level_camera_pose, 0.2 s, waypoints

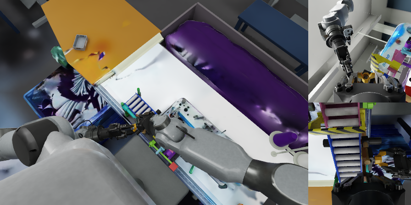R -74 895 259, -40 81 43, -71 1 -70, 8. L -95 926 210, 93 -36 7, 36 86 -35, 41. Camera 1086, 0 94 34, 100 0 0
R481724315460581543429501430008 L476731302593464507536586465041

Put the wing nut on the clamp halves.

R481724315459581543429501430000 L476731302593464507536587465000
